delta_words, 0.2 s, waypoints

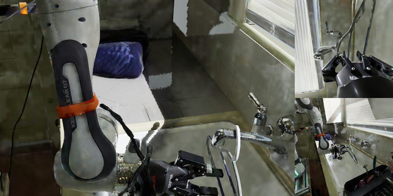R 150 567 599, 99 11 -1, -11 99 -1, 50. Camera 637, 0 51 86, 100 0 0

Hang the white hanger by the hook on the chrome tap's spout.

R left 33 up 9 away 5 tipaway 0 open 37
